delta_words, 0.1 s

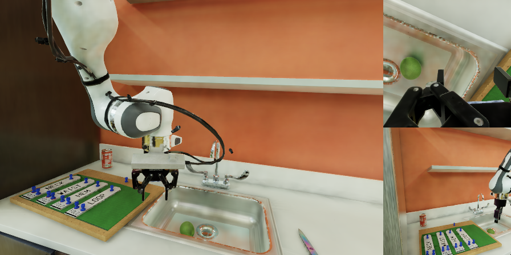R -101 321 555, -2 100 7, -98 -1 -17, 63. Camera 532, 1 16 99, 100 -5 0

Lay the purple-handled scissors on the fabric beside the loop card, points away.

R right 44 down 2 near 8 tipnear 1 cw 2 open 1
